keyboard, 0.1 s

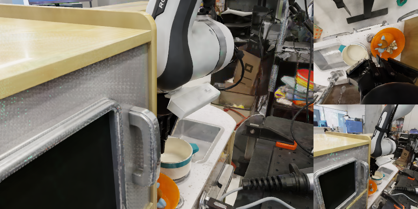R 0 372 547, -6 100 3, -63 -2 -78, 24. Camera 563, 0 42 91, 100 0 0

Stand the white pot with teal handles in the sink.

> w3 x1
